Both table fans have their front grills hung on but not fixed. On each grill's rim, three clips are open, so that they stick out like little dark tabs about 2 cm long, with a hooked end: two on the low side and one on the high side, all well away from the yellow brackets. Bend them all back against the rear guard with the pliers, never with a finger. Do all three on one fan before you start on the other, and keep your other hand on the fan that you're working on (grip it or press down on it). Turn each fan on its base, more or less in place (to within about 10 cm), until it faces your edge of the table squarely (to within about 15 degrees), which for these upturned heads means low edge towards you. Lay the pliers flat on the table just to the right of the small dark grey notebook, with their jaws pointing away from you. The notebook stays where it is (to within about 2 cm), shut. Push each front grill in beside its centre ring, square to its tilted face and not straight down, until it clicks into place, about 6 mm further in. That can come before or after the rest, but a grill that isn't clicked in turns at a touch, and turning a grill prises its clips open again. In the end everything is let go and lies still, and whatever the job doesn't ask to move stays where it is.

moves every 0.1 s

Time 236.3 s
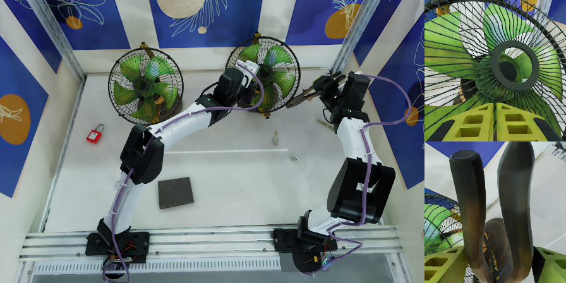C559 R592683411496545589566568469050 L532682420556531577581500442000

R531504493499511491490 L501510500
R524503494499510492490 L501510500
R516500496500508493490 L501510500
R512498498500507495490 L501510500
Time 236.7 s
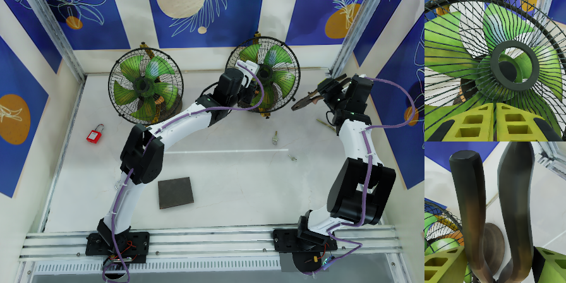C559 R597684410502546589568565465050 L532682420556531577581500442000

R510497499500505496490 L501510500
R507498500500504498490 L501510500
R503499500 L501510500
L501510500
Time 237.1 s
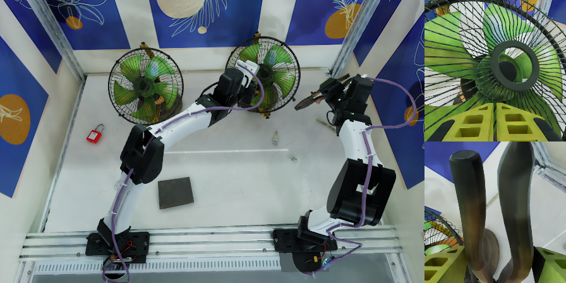C559 R599684409507546589568563462050 L532682420556531577581500442000

L501510500
R499498501 L501510500
R499498501 L501510500
R499498501 L501510500
R499499501 L501510500
R499498500 L501510500
R499499500 L501510500
L501510500
R499498501 L501510500
R497510501490496506490 L501510500
R495521502479493512490 L501510500
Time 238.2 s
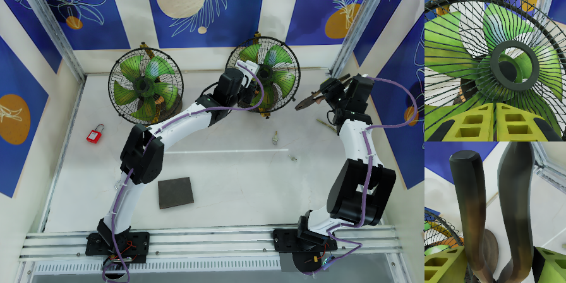C559 R599683410506547588568563461050 L532682420556531577581500442000

R497524509472491516490 L501510500
R498534513468490518490 L501510500
R499542512467490518490 L501510500
R498544510468490517490 L501510500
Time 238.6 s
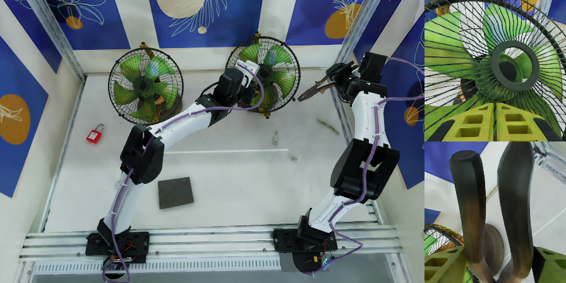C559 R603680419497561579563563454050 L532682420556531577581500442000

R496539507475491513490 L501510500
R495533505482493510490 L501510500
R491533500486494508490 L501510500
R490533501489495507490 L501510500
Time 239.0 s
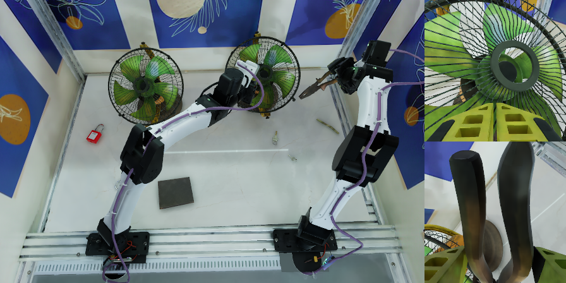C559 R605681423492568573562561450050 L532682420556531577581500442000

R489534502490496506490 L501510500
R488536503491496506490 L501510500
R488535504491496506490 L501510500
R486534505491496506490 L501510500
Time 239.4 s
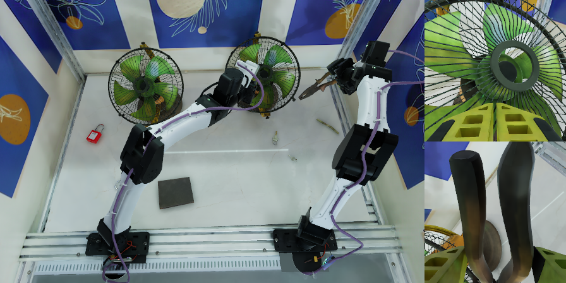C559 R605683424491569572561561449050 L532682420556531577581500442000

R487532505492496506490 L501510500
R489530503492496505490 L501510500
R491526502493497505490 L501510500
R492525502493497505490 L501510500
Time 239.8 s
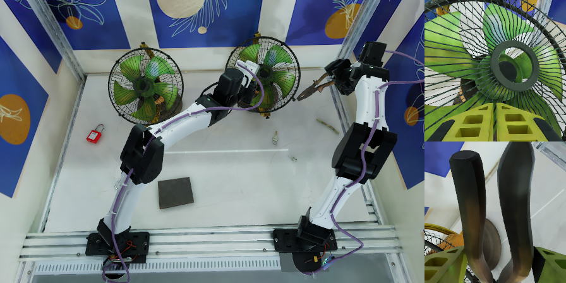C559 R604685425490570571561560449050 L532682420556531577581500442000

R492525502493497505490 L501510500
R492525502493497505490 L501510500
R491523500493497505490 L501510500
R491517497495497504490 L501510500
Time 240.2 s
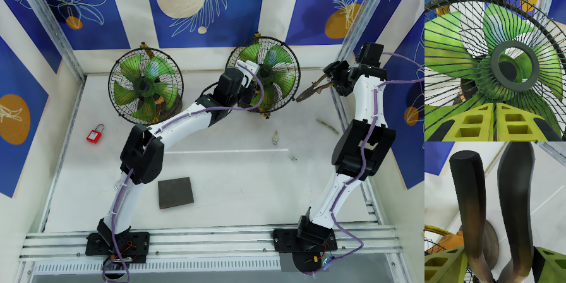C559 R603689426488572568561560448050 L532682420555531577581500442000

R492508495496498503490 L501510500
R494502496498499502490 L501510500
R498501496 L501510500
R500500498 L501510500
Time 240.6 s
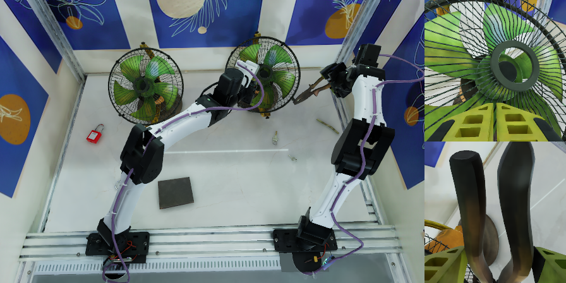C559 R601691425486573566560560447050 L532682420555531577581500442000

L501510500
L501510500
L501510500
L501510500
L501510500
L501510500
L501510500
L501510500
R496499502500500501490 L501510500
R492498504500499501490 L501510500
R489496505 L501510500
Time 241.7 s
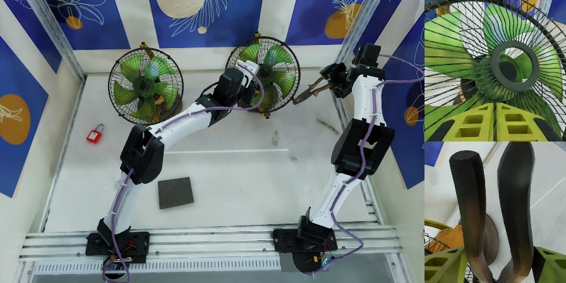C559 R601691425485574566560560447050 L532682420555531577581500442000

R486493507 L501510500
R487492508 L501510500
R490493507 L501510500
R491494508502499501490 L501510500
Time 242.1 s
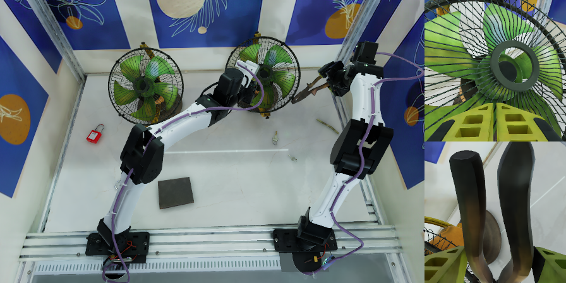C559 R599690425485574565560559446050 L532682420555531577581500442000

R490494509503498501490 L501510500
R496497506503498501490 L501510500
R502500502503497501490 L501510500
R507502499503498501490 L501510500
R510505497503498501490 L501510500
R511507496 L501510500
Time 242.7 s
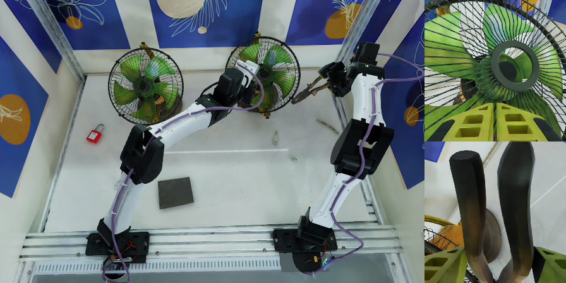C559 R600691425483574565560560447050 L532682420555531577581500442000

R512506495502499500490 L501510500
R509501498503499498490 L501510500
R505498500503498498490 L501510500
R501497501503498498490 L501510500
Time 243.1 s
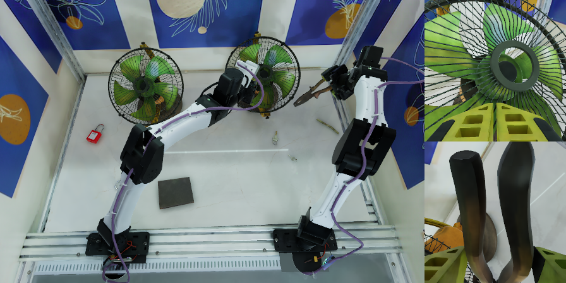C559 R602692424483574565559560446050 L532682420555531577581500442000

R501497501503498498490 L501510500
R501497501503498498490 L501510500
R501497501503498498490 L501510500
R501498500503498498490 L501510500
R501497500 L501510500
R502495500 L501510500
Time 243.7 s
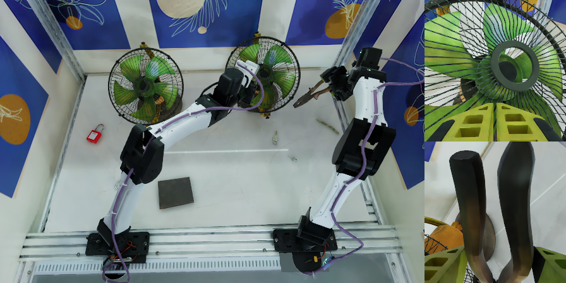C559 R602694424483574565560560447050 L532682420555531577581500442000

R502492500 L501510500
R501492500 L501510500
R501493499 L501510500
R500494499 L501510500
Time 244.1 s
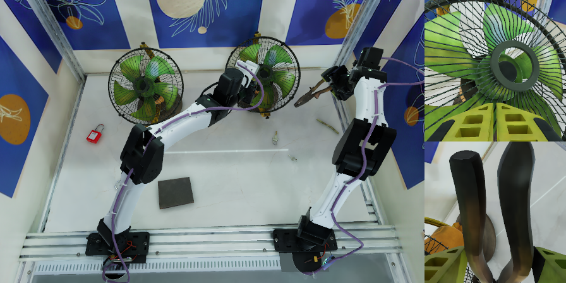C559 R602693424483573566561560448050 L532682420555531577581500442000

R500495499 L501510500
R500498500 L501510500
L501510500
L501510500
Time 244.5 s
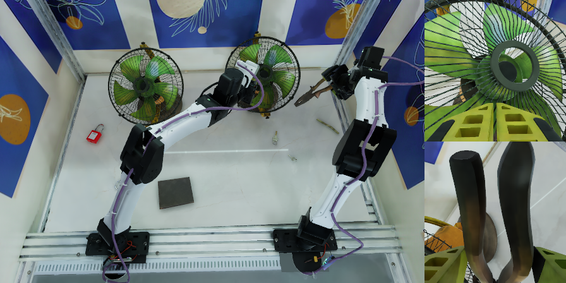C559 R602691424483573567561561449050 L532682420555531577581500442000

L501510500
R500500489499493491490 L501496493
R499498478499485482490 L501483487
R496494463498477473490 L490472477497501502500
R494491452498472467490 L479460468495500503500
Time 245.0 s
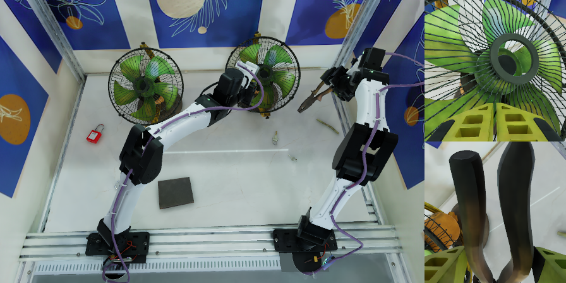C559 R601689418484573566576552461050 L530684417554537576581501441000

R487494447496469464490 L456458461494498503500
R479500446494467464490 L439450459496497500500
R470509450492465465490 L428439461501495495540
R461517452491463467490 L426423469506494490540
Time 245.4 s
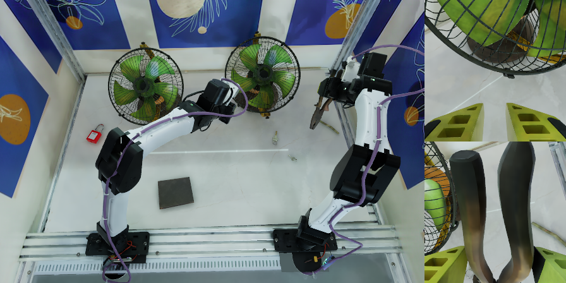C559 R594682404488576564597523491050 L507698403539565565583505445027

R454523455490462468490 L433412471511494485540
R453526455490462469490 L441409471514495483540
R455527458491462469490 L445416469515497483540
R456527459491461470490 L447424470516497483525
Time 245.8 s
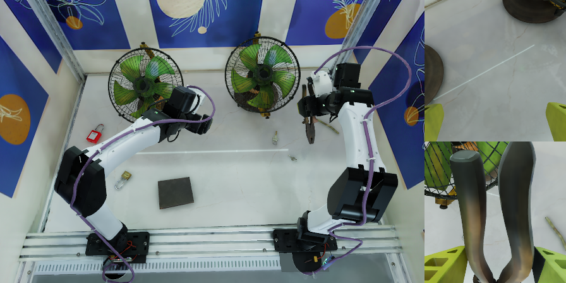C559 R575685392484580557595496532050 L479696390528571564589506454086

R459530461492461470490 L447431470516497484510
R460532461492461470490 L449435470517497484500
R462534462492461470490 L451438470519497485500
R463534463493461470490 L451442470520497486500
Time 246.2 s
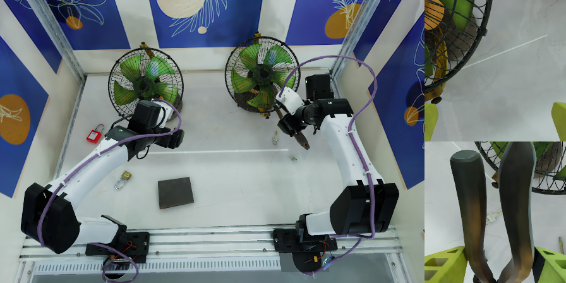C559 R557690382480585549569476569050 L453698377520575563594503466092

R466534465494461470490 L458446473522497488500
R468534465495461470490 L464449477523498489500
R470534466496461470490 L478449485523500490500
R472533467497461470490 L486448492524501491500
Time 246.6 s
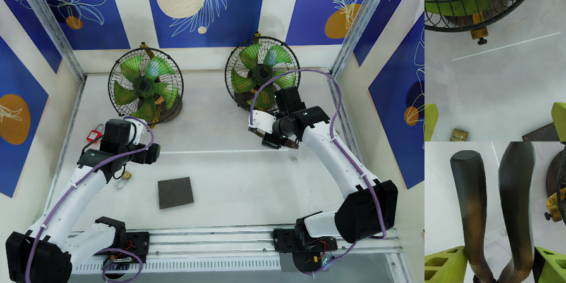C559 R540697372478589540526465590050 L435701364514576564597502477092

R474533468499461470490 L496446500525503492500
R475532470500460469490 L501446504525504492500
R476534472501460469490 L505444508525505492500
R475534474502460469490 L507442511526505492500
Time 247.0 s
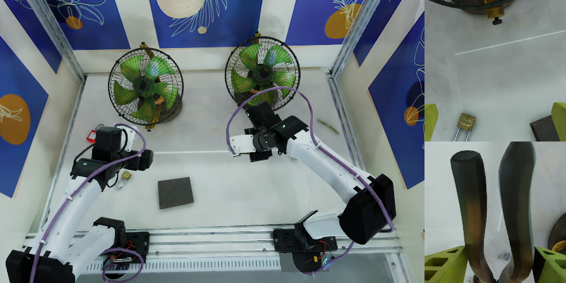C559 R525701362478591535477460589050 L430703360512576564598502480092

R476539476502460468490 L511441514526506493500
R475542478502459467490 L513440516527506493500
R475542479504459467490 L514439518527506493500
R475541479505458468490 L515439519527506493500
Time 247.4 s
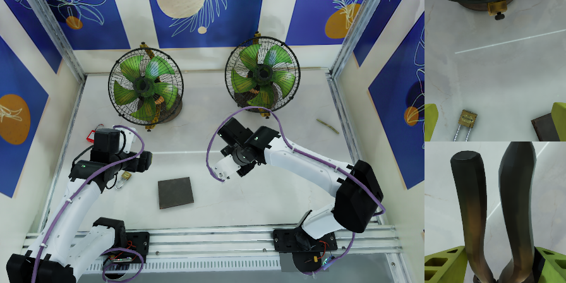C559 R511710352482594528434467567050 L430703359511577563598502481092

R474540480506458469490 L515438519527506493500
R473540481507459470490 L515438519527506493500
R475539484507462472490 L513440520526505493500
R476536487507466474490 L511445520524504494500
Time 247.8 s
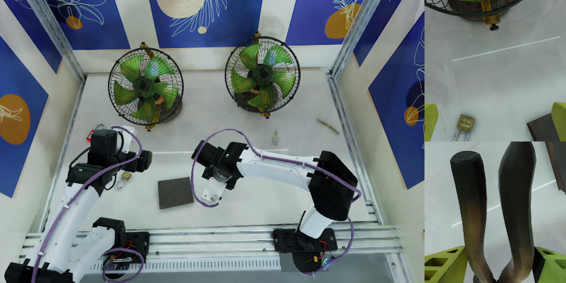C559 R498721342488596524407480531050 L431698359516571568598500478092

R485531492507473477490 L508453520521503495500
R492528495507479479490 L506465518516502497500
R501524498507485480490 L503476514511501498500
R505521501507489481490 L502485511508500499500
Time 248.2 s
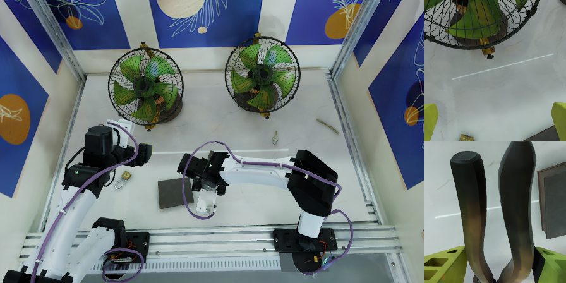C559 R491726337490597523401487509050 L433690362519562576597500475092

R508518503506492483490 L501490508506499499500
R510517503506494484490 L500495505503499500500
R513515504506496484490 L499499502
R514514505506498485490 L499501500
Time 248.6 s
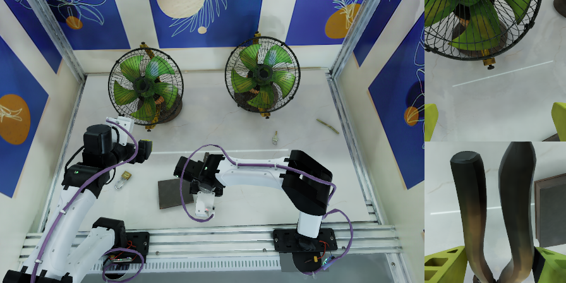C559 R489728337490597523401489504050 L433688364520558579597500475092

R515513506506499485490 L498502500
R516513506506499485490 L499502500
R516513506506499485490 L499502500
R516513506505499485490 L499502500
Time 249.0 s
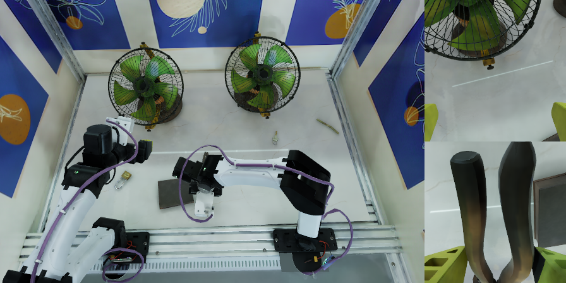C559 R488728337491597524400490503050 L433688364520558579597500475092

R517512505505500486490 L499502500
R517508504504500489490 L499502500
R516503503503500491490 L499502500
R512500502502500494490 L498501500
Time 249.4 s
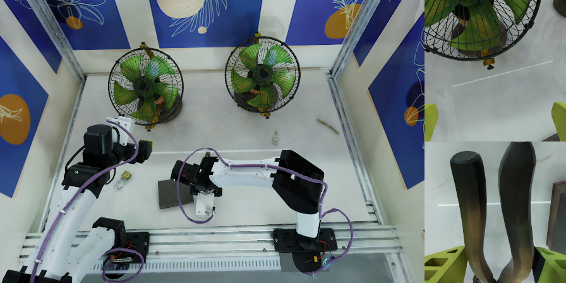C559 R490731338498596527400497502050 L433688364520558579597500475092

R508501501501500496490 L498501499
R504501500
hold
hold
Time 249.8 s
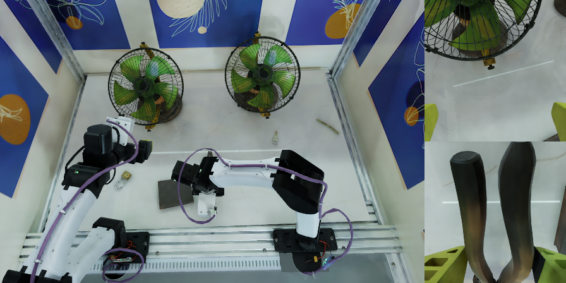C559 R492731338502596528400501502050 L433688364520558579597501475092

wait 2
R497509500
R495518500500500502490
R495521500
R497521500
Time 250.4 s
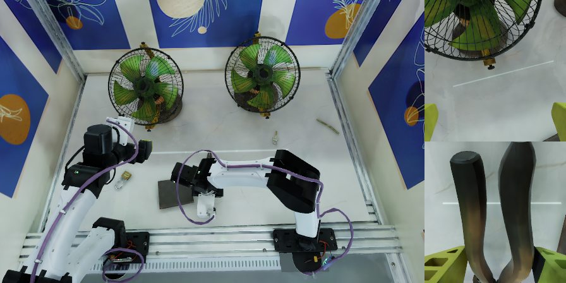C559 R492734339502596528400502502050 L433688364520558579597501475092

R499518499500500502490
R501517498
R501513498500500501490
R502510498
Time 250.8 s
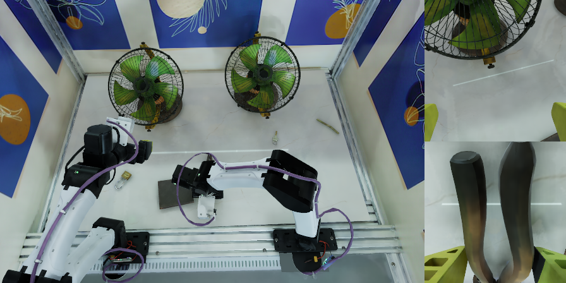C559 R492737338502596528400502502050 L433688364520559578597501475092

R501507498499500500514
R501507499499500500512
R501506499499500500511
R501507497
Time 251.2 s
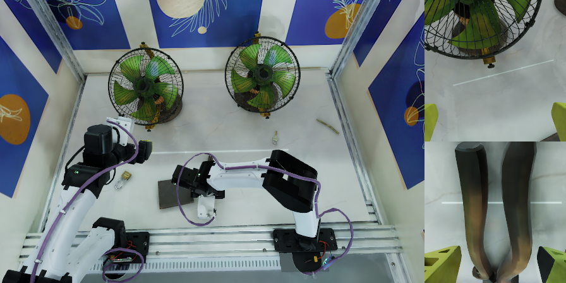C559 R491737339502596529400501502061 L433688364520559578597500475092

R501507497
R503507496
R509494494497500497500
R514481492496500495500
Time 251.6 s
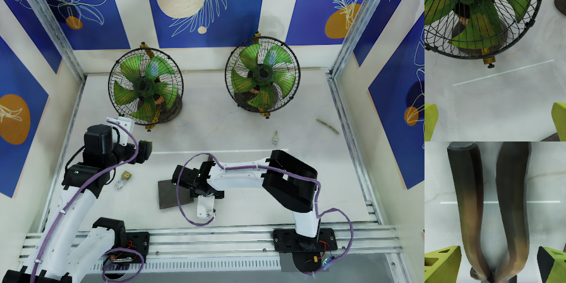C559 R492738339502596529400502502061 L433688364520559578597500476092

R513467493496502496532
R508452495497504498532
R501446497499506503517
R499445498500508505500
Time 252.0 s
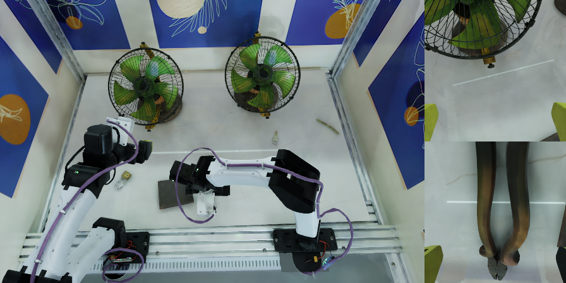C559 R492729339505596528400504504092 L433688364520559578597500476092

R503455496499508505500
R504463496499507504500
R504470496499506503500
R501472497499505504500
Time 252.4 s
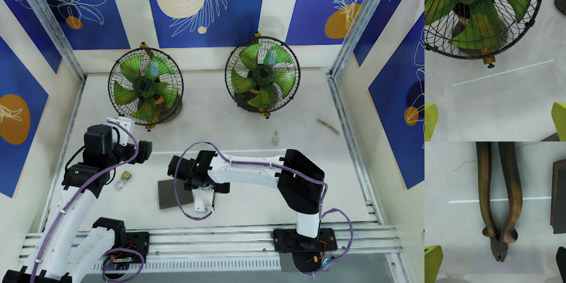C559 R492722339504596528400502508092 L433688364520559578597500476092

R500475497499504504500
R501479496499503504500
R502481496499503504500
R502482496499503504500
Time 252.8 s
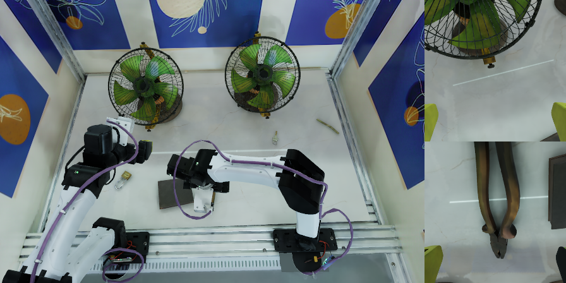C559 R492721339504596528400502509092 L433688364520559578597500476092

R502482496499503504500
R502482496499503504500
R501483497499502503500
R499489498
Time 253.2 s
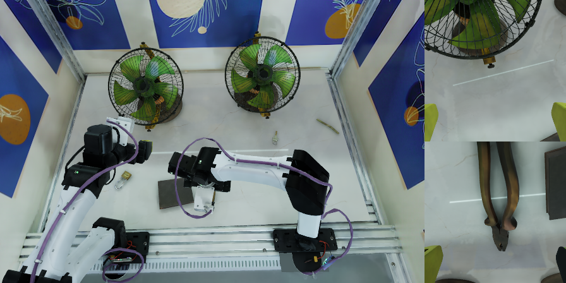C559 R492717339502596529401499511092 L433688364520559578597500476092

R499496498
R501502498
R500502499
R500502499
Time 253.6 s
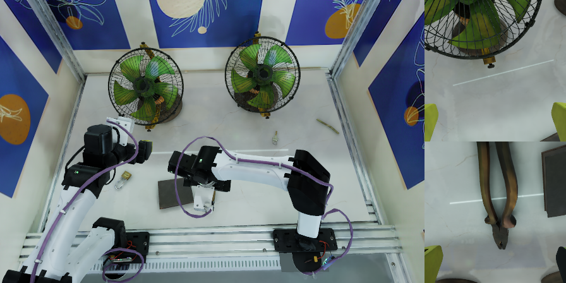C559 R492716339502596528401499512092 L433688364520559578597500476092

R499502500
R499502500
R499502500
hold
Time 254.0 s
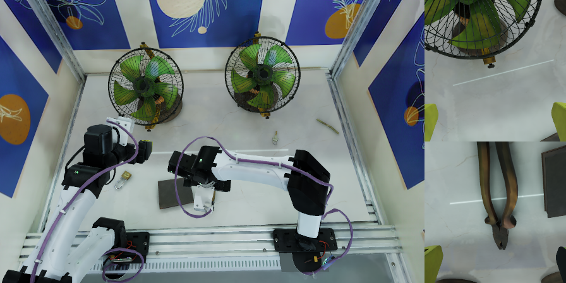C559 R492716338502596528401499512092 L433688364520559578597500476092

hold
hold
hold
hold
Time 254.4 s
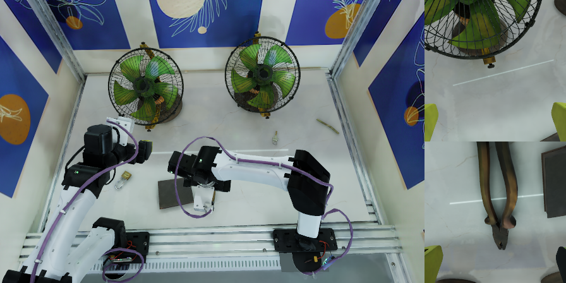C559 R492716338502596528401499512092 L433688364520559578597500476092

hold
hold
hold
hold
